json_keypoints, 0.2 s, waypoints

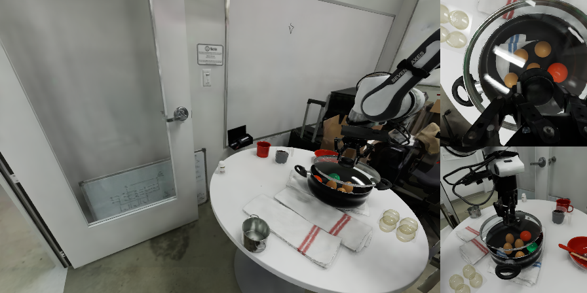R 534 -115 189, -3 1 -100, 94 34 -3, 46. Camera 334 707 582, 72 -53 -45, -59 -81 1
{"arm": {"points": [538.5, -116.1, 309.2, 503.3, -126.3, 190.3, 565.3, -103.8, 188.3]}}

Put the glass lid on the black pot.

{"arm": {"points": [547.6, -112.7, 289.1, 526.7, -119.7, 170.5, 550.4, -111.4, 168.5]}}
